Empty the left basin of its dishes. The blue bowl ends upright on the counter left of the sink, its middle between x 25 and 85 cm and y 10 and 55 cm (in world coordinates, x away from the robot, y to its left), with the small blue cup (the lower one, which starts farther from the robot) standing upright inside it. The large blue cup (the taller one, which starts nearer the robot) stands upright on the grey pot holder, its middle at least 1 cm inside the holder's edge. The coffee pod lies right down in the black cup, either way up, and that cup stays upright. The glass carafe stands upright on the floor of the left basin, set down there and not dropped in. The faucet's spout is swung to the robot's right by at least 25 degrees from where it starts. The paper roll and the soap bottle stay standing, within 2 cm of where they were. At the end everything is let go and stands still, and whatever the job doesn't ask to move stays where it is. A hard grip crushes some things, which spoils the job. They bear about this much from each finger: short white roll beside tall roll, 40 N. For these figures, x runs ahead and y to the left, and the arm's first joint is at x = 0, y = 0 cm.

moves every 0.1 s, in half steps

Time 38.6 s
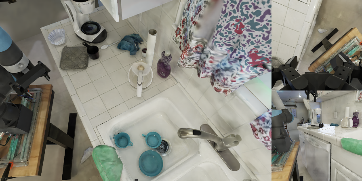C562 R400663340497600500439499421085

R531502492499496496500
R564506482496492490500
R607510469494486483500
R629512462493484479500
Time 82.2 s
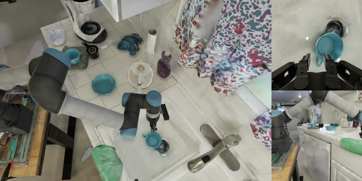C562 R527763324504598478515478404030

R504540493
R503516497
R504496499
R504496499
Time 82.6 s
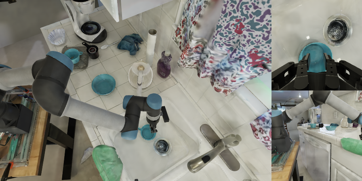C562 R528767324503598479517479404030

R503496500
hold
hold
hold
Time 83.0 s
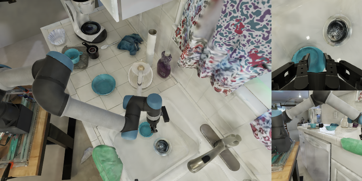C562 R528767324503598479517479404030

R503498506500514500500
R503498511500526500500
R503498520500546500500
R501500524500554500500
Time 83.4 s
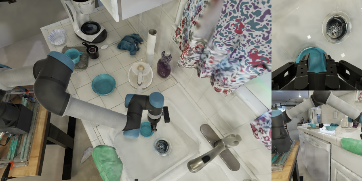C562 R528766326499598479498479402030

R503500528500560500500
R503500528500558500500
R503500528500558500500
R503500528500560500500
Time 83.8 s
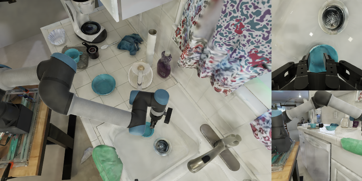C562 R529765331492598481462479410030

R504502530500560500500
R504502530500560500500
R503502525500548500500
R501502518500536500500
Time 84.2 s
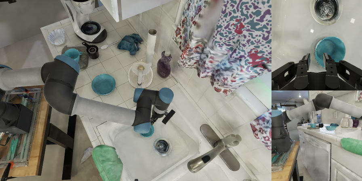C562 R530765335486598485434479428030

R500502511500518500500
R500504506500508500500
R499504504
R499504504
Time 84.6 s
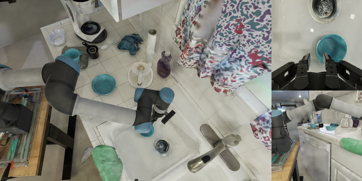C562 R530765336485598485430479432030

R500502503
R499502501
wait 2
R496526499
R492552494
